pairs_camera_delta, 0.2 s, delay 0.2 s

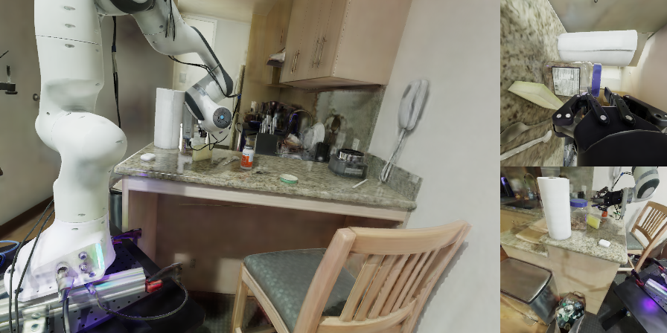R -227 -200 1162, -40 -11 91, 7 -99 -9, 35. Camera 336, 15 -95 -28

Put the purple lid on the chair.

position x=-1 y=+0 z=+3 rotation rx=+0.0 ry=-0.4 rz=-0.2 grip=-1
